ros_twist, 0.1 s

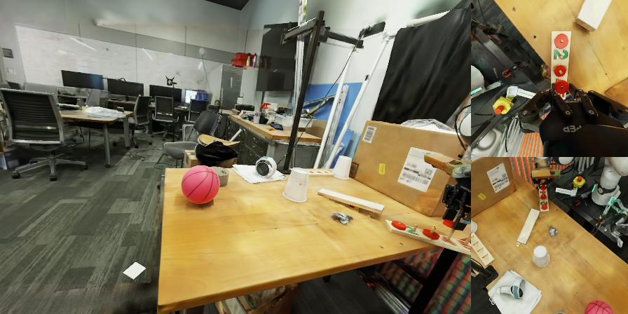R 353 -230 76, 1 1 -100, 80 -60 0, 36. Camera 91 535 330, 91 -30 -29, -28 -95 13

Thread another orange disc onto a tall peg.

twist: {linear: {x: -0.001, y: 0.002, z: 0.003}, angular: {x: 0.00, y: 0.00, z: 0.00}}
gripper: {position: 0.000}
